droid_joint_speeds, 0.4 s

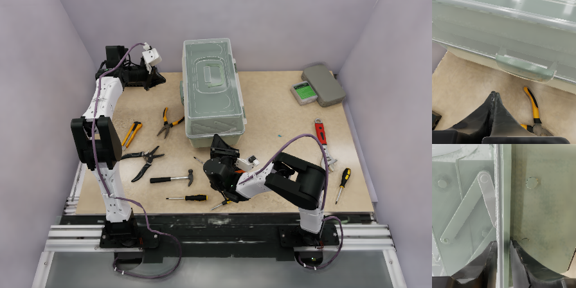R joints 66 110 45 47 74 107, 320 0 138, 98 -18 -11, -11 0 -99, 14. L joints 4 122 110 -29 57 43, 542 209 212, 44 -81 -39, -89 -44 -10, 0. Camera -161 15 972, 48 -1 -88, -1 -100 0

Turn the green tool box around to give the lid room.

[0.04, 0.14, -0.04, 0.19, 0.03, 0.01, 1.00, -0.14, -0.02, 0.05, -0.32, -0.15, 0.23, 1.00]
